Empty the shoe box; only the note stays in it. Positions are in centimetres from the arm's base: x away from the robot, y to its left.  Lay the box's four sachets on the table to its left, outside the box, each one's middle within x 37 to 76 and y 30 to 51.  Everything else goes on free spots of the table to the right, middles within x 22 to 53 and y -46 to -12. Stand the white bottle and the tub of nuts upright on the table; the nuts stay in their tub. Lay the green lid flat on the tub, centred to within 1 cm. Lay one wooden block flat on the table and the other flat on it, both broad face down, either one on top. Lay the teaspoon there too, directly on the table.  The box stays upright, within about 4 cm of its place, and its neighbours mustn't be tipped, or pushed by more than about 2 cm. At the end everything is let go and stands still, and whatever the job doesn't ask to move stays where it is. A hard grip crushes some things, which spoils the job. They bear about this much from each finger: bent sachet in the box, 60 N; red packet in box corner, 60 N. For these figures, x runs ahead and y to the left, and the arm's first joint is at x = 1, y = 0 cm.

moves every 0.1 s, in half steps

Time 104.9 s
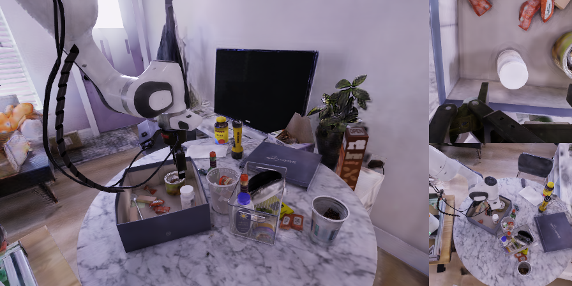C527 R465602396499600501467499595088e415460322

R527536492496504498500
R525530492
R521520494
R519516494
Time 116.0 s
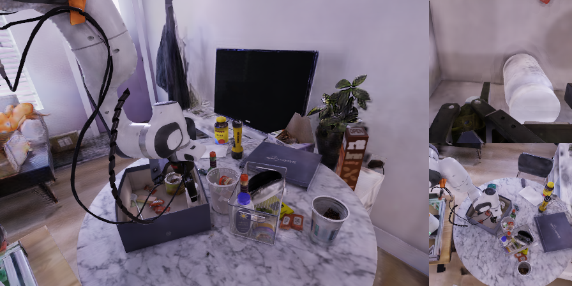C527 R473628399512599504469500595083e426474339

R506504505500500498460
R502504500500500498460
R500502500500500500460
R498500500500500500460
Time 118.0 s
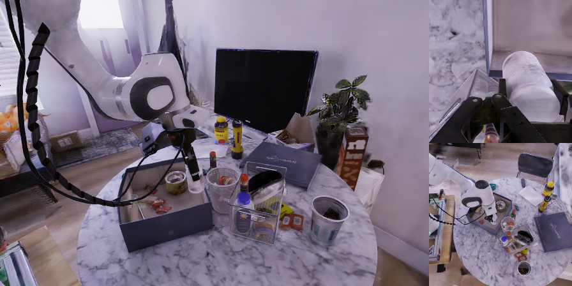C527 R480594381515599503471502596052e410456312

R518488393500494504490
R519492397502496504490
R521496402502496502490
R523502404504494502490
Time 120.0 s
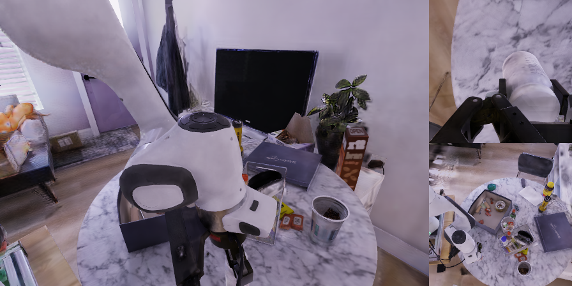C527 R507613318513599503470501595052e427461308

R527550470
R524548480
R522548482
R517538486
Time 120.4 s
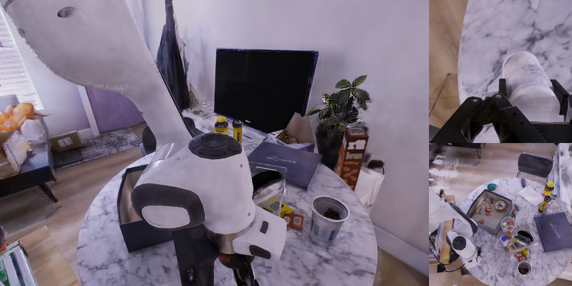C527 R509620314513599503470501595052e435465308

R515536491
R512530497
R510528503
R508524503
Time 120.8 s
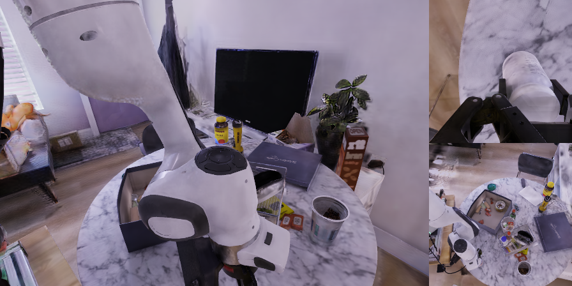C527 R511625313513599503470501595052e440468308

R506522501
R506520501
R506516501
R504514500
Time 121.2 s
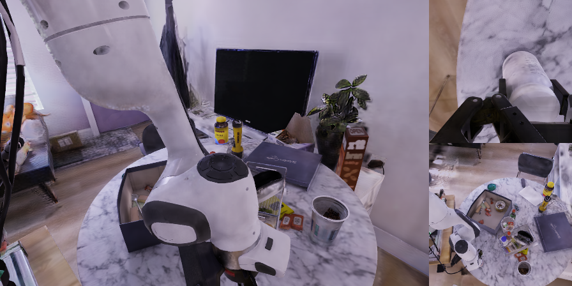C527 R511628313512599503470501595052e442471309

R504510500
R504508500
R504504500
hold
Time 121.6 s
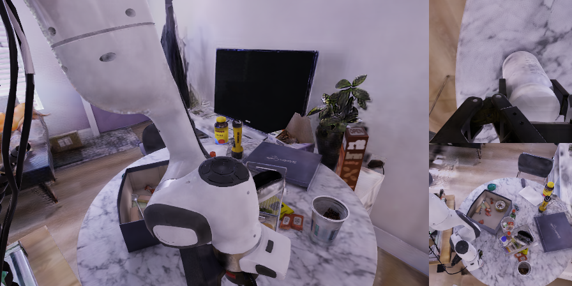C527 R511629314512599503470501595052e444472308

hold
hold
hold
hold
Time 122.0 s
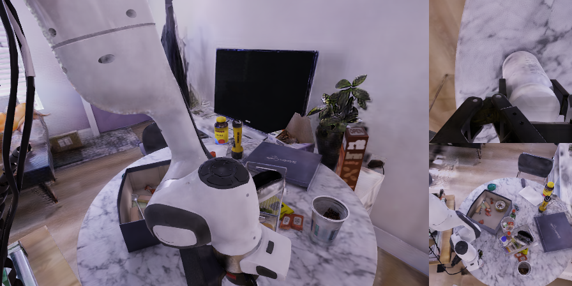C527 R512629314513599504469501595052e444472308

hold
hold
hold
hold
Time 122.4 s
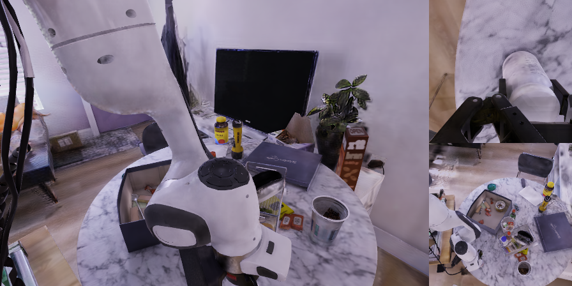C527 R512629314513599504468500595052e444472308

hold
hold
R498500500498502500520
R498500500498502500520
R498498500498502500520
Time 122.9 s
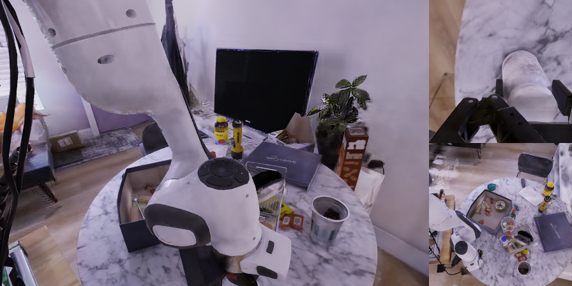C527 R512629314513599504468501595063e444472308

R498496500498502500514
R494474497500502500505
R492454497
R482408498500502502467
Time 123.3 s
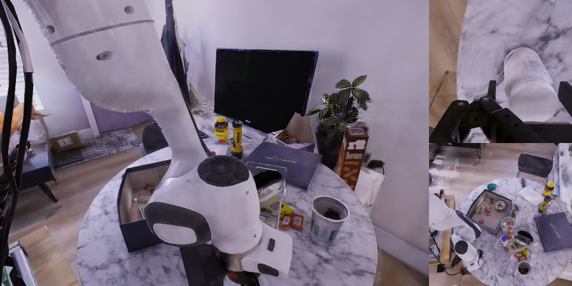C527 R513627313514599503468502595071e441470308

R470368503502502504467
R442352537503502508470
R420350567505502509479
R420394559505502509489
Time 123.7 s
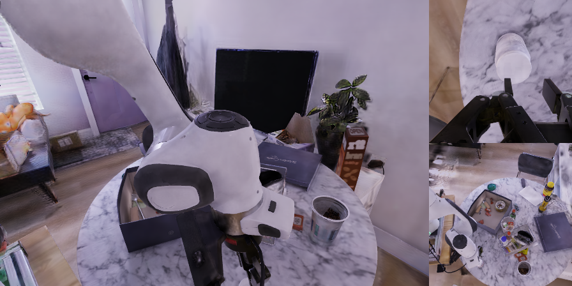C527 R511609318514599504467501594040e427461307

R418428559503504508500
R423454553501504508500
R428468560499504510500
R430474568499502510500
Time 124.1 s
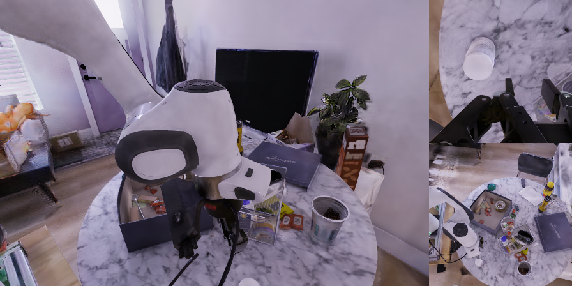C527 R503602329512599505467499594039e417456304

R431476574499502508500
R433480576499502508500
R433484576499502508500
R433488576499502508500
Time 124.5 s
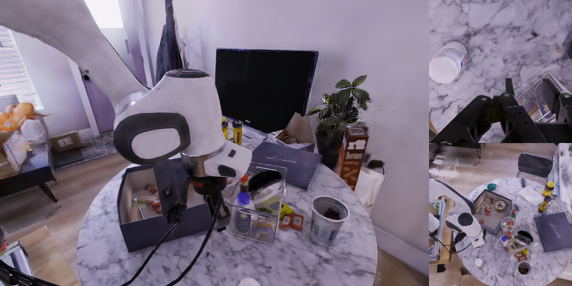C527 R496599342509599507467497594039e413455304

R435490574499502508500
R437494575499504508500
R439496575497504508500
R441498575497504510500
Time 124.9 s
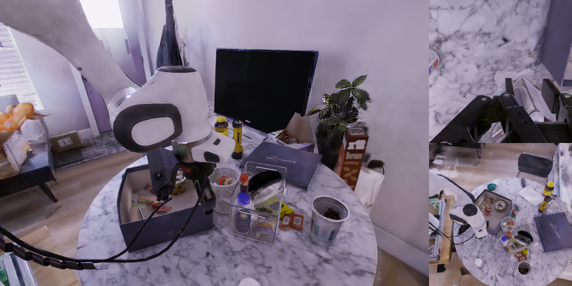C527 R488599355507599508467495594039e411455306

R443500577497504510500
R447502577497504510500
R451506580497504508500
R453512580497504510500
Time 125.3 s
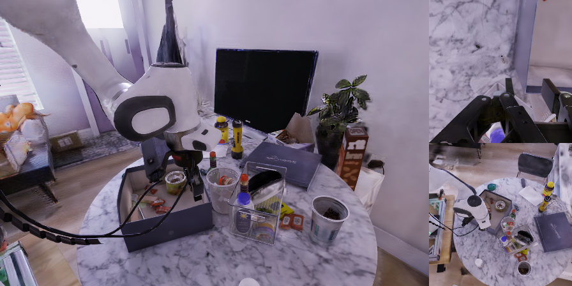C527 R481599367505599509466494594039e410456309

R452518582497504510500
R454522582497504510500
R454524584497504510500
R454524584497504510500
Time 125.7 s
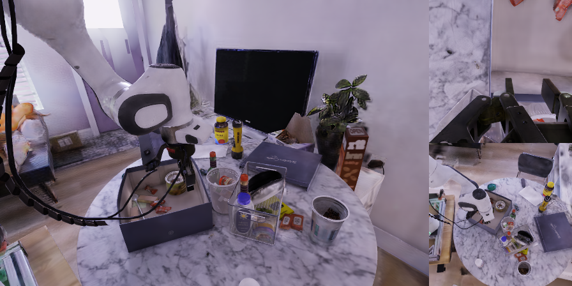C527 R474601380503599510466492594039e412457314

R456526584497506510500
R456526584497506510500
R456528584495506510500
R456530584495504510500
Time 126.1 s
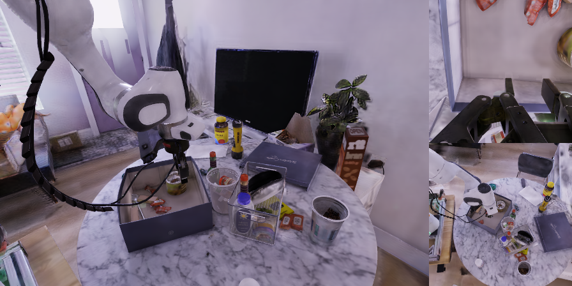C527 R468603393501599511467490594039e414460320

R458532585495504508500
R458534583495504508500
R471528558495504506500
R475528550495504506500
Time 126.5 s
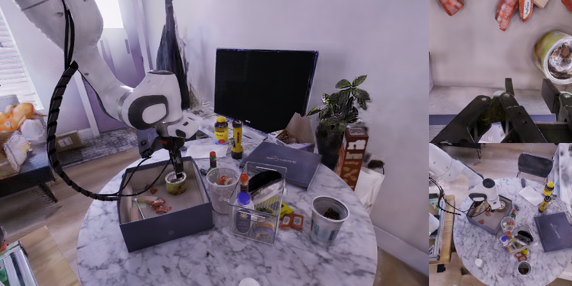C527 R462607405499599511467489594039e415463327

R480526542495504506500
R480524542495504506500
R483520535496504504500
R483522529496504504500
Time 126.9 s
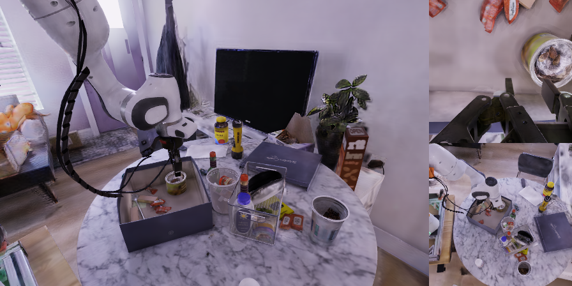C527 R459610411498599511467489594039e417465331

R486522521496504504500
R490522517496504504500
R491522515496504502500
R493522513496504502500
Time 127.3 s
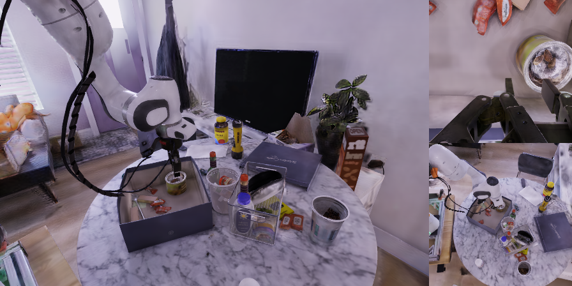C527 R458612413497599511467489594039e418467334

R491520513496504502500
R493520513
R495516512
R497512508
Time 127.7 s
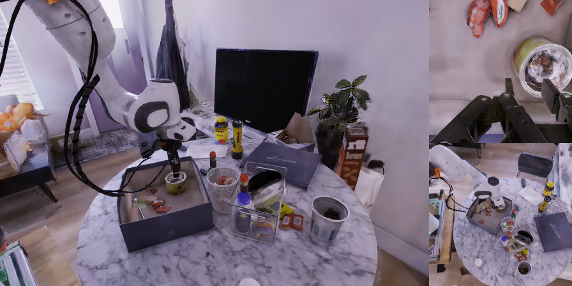C527 R457614415496599510467489594039e418469336

R500510504
R500506502
R500506500
R500504500
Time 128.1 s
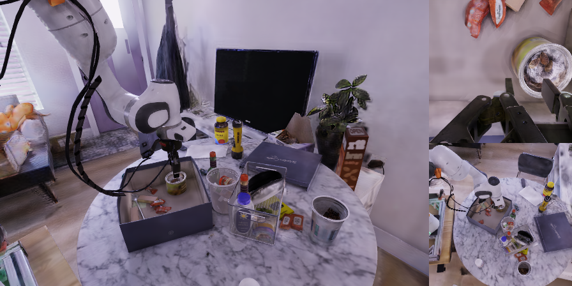C527 R457615416496599510468489594039e418469336

hold
hold
hold
hold
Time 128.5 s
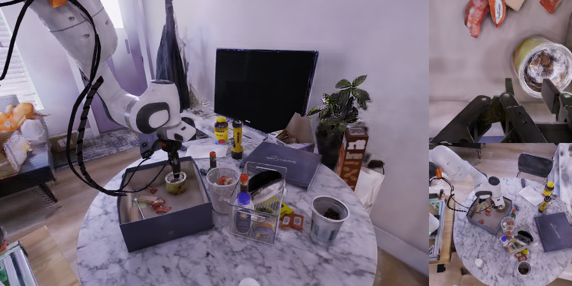C527 R457615416497599509469490594039e419470337

hold
R498520502
R497538506
R497546508
R499550510
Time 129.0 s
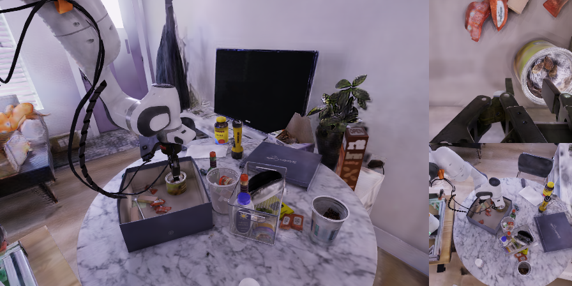C527 R456619415496600508469491595039e420471339

R501546512
R503540510
R503532510
R503526510
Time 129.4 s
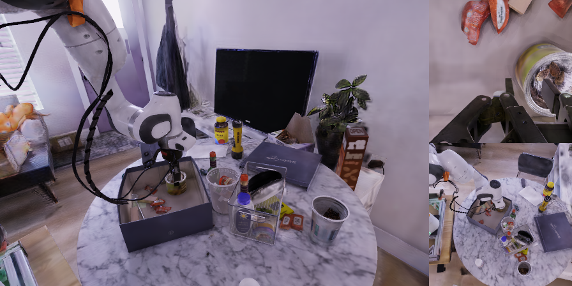C527 R456625416495600507469491595039e422475342

R503522510
R503520508
R503520508
R503514506
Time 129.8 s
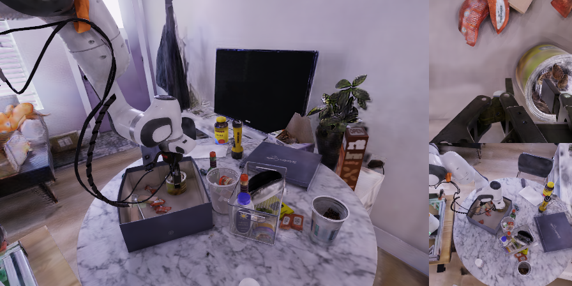C527 R456628416495600507469491595039e422477344

R503510506
R503504506
R503502506
R503500506
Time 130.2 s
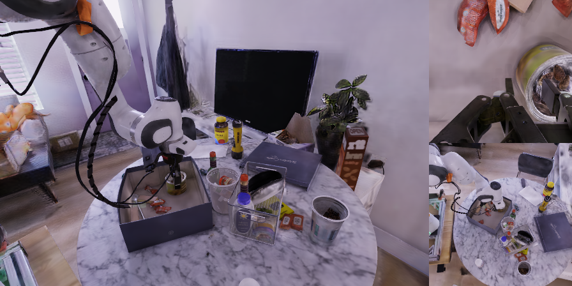C527 R456629417496600508469491595039e423478345

R502500504504500498461
R502502502502500498461
R500502500502500498464
R500502498500500500473
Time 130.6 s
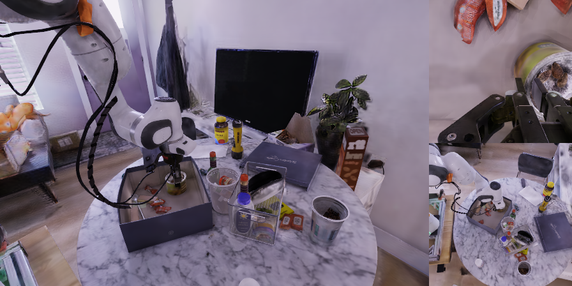C527 R456629418496600509469490594013e423478345

R498500498500500500483
R498500496500500500490
R498500496500500500490
R498500496500500500490
R498500496
R498500496
R498500496
R499476494
R499452490
R510408475500498500490
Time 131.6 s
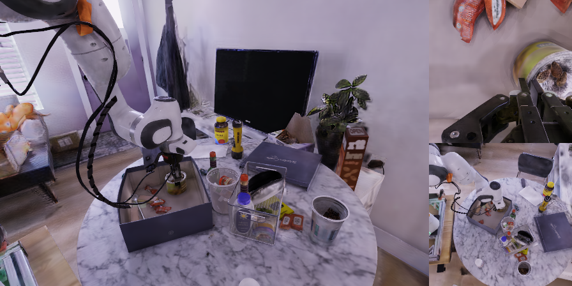C527 R457627418497599510469490594009e422476343

R520368460500496502491
R536346433498492502491
R530374436498490502491
R535378423498488502491
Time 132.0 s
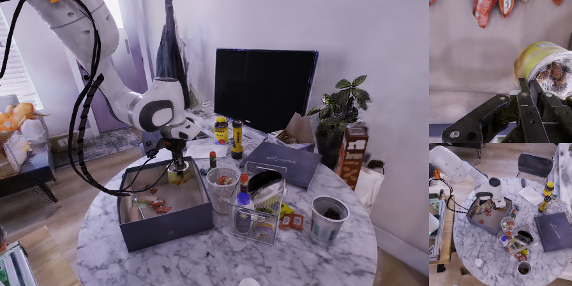C527 R462611413497599510467490594009e419468334

R540392409498486502491
R552390394498482502491
R556400395500482502491
R551408402500484504491
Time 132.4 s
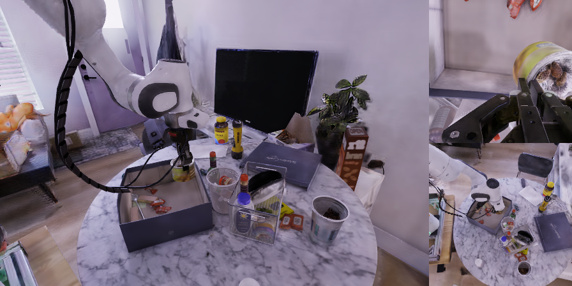C527 R471599400497600508462491592009e415461323

R542422411502484504491
R538430419502484504491
R539438421502484504491
R541440421502484504491
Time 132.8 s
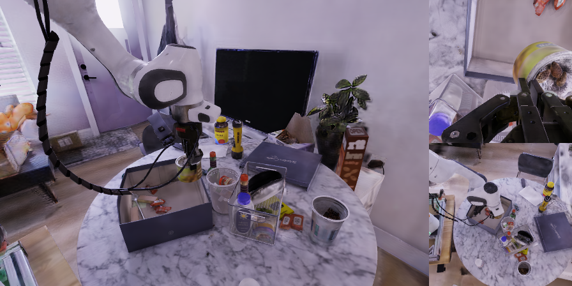C527 R479591388497600508456492590009e413458315

R544442420502484504491
R544444420502484504491
R544446420502484502491
R546450420504484502491
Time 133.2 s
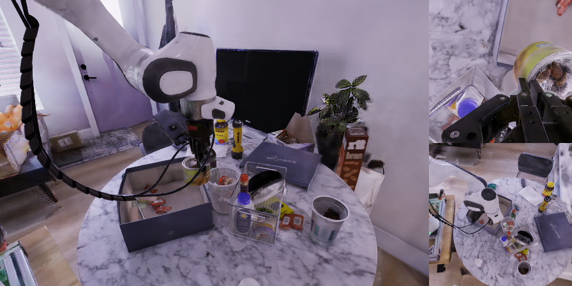C527 R487586377496600507451492587009e411456310

R546454420504484502491
R546456418502484504491
R548460418502484504491
R549462420502482504491
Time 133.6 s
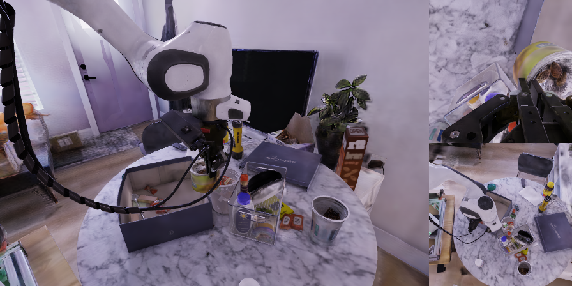C527 R494583365495600507447492584009e411455306

R553466423504482502491
R557470423504482502491
R557478423502482502491
R559484425502482504491
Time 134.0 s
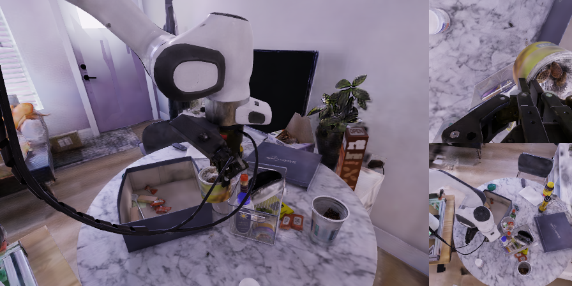C527 R502581353495600507441492580009e412455304

R559498429502484504491
R563512431502484504491
R560532439502484504491
R555548445502484504491
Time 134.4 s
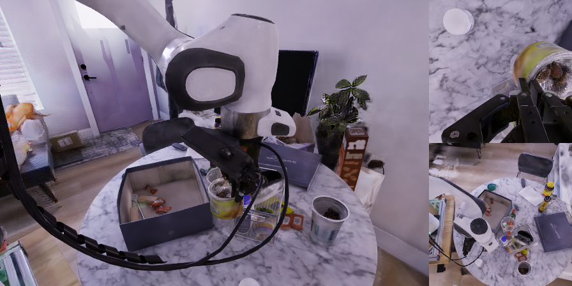C527 R509584342494600506437492577009e416456305

R548566462504484502491
R542580478504484500491
R533588491504486500491
R526592500504486500491
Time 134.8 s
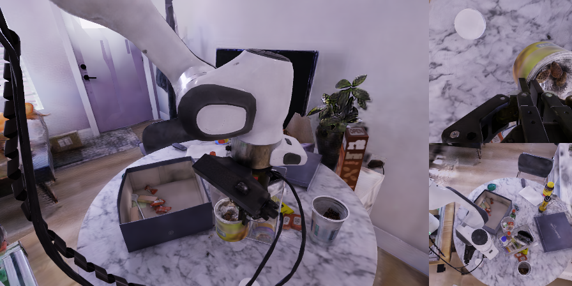C527 R512596337493600506432491573009e424460308

R524592504504486500491
R523592508504486498491
R523592508504488498491
R523588508504488498491
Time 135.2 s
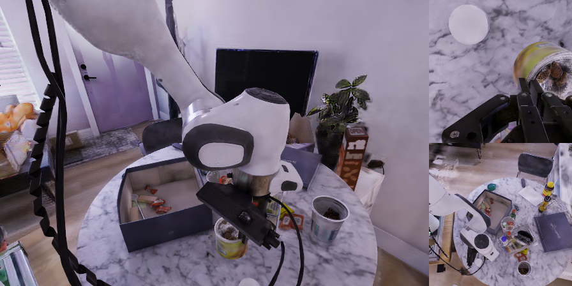C527 R512611336492600505429491570009e433465314

R523564508504490498491
R523554508504492498491
R525546508506494499491
R523540510506494499491
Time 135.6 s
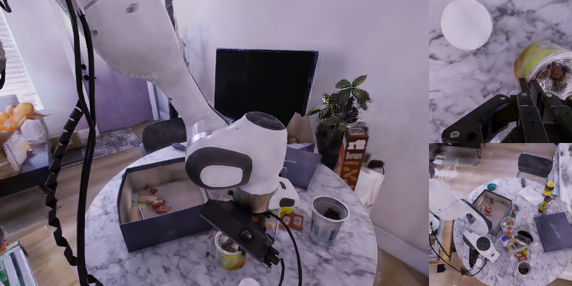C527 R512621336492600504427491568009e439470317

R523536508506494499491
R521524508504494498491
R521520508504496498491
R521516510506496499491
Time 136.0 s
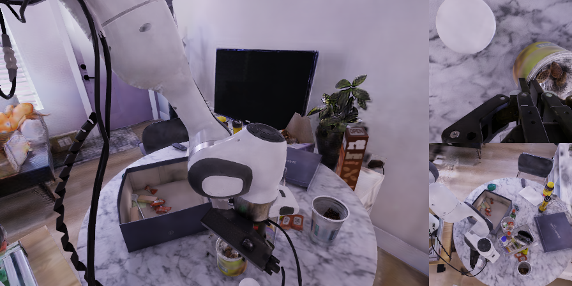C527 R512625336491600504427491567009e442473318

R521514510506496499491
R519516510506496499491
R519514508506496499491
R519510508506496499491
